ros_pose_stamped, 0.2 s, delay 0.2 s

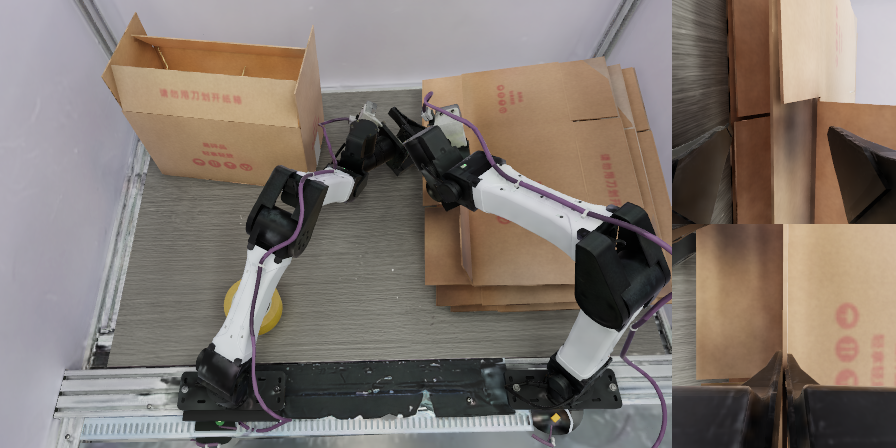R 393 -146 150, 73 -31 -61, -7 -92 38, 3. L 533 -92 70, 62 -75 -22, -1 -28 96, 79. Camera -148 64 963, 47 4 -88, 0 -100 -5
right_pose: {position: {x: 0.3927, y: -0.1456, z: 0.1500}, orientation: {x: 0.896, y: 0.044, z: 0.398, w: 0.190}}
right_gripper: {position: 0.0027}
left_pose: {position: {x: 0.5327, y: -0.0923, z: 0.0699}, orientation: {x: 0.756, y: 0.194, z: 0.264, w: 0.566}}
left_gripper: {position: 0.0793}

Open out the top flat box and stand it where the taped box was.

right_pose: {position: {x: 0.3926, y: -0.1458, z: 0.1499}, orientation: {x: 0.896, y: 0.045, z: 0.398, w: 0.191}}
right_gripper: {position: 0.0000}
left_pose: {position: {x: 0.5277, y: -0.1042, z: 0.0852}, orientation: {x: 0.718, y: 0.219, z: 0.258, w: 0.608}}
left_gripper: {position: 0.0659}
